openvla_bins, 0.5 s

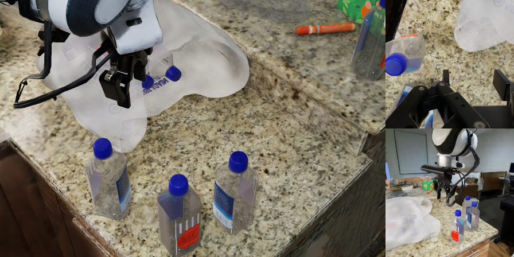R -103 -67 906, -1 60 80, 37 -74 56, 56. Camera 845, 0 -67 -75

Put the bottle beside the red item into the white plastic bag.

105 149 102 109 148 90 168
